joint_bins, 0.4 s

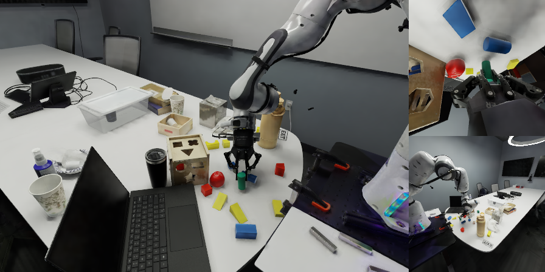R joints -39 52 27 -123 3 139 -132, 394 52 59, -39 53 -75, -89 -44 15, 29. Camera 120 598 609, 54 -65 -54, -76 -65 2

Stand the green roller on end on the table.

124 132 130 127 125 133 118 0
